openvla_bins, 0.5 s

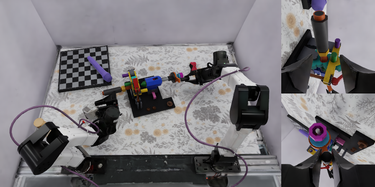R 246 -79 1021, -48 4 88, 22 97 7, 19. L -133 20 971, -19 -68 71, -8 -71 -70, 55. Camera 963, -2 -51 -86

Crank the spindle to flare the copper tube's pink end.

110 78 177 130 128 127 12 128 128 128 128 128 128 150
